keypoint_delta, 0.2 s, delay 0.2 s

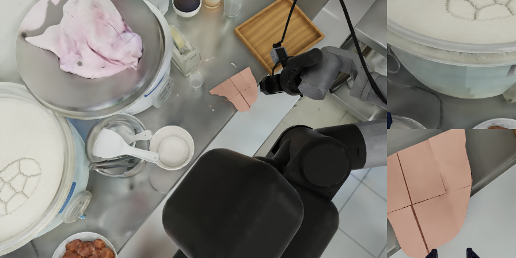R 234 978 375, -30 91 27, 94 24 25, 24. L -429 772 -188, -40 57 72, 88 2 48, 103. Camera 1072, 0 97 24, 100 0 0

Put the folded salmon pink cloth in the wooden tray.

R495495508503503498511500506
